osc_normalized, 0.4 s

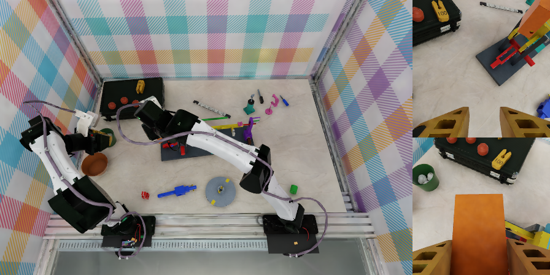R 301 187 251, 58 40 -71, 56 -83 -1, 41. L 257 355 239, 54 -55 -64, -51 -82 27, 24. Camera -163 1 960, 50 1 -87, -1 -100 -1

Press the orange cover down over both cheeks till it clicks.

[0.129, -0.197, 0.001, 0.007, -0.005, -0.348, 1.00, 0.000, 0.000, 0.000, 0.000, 0.000, 0.000, 0.48]
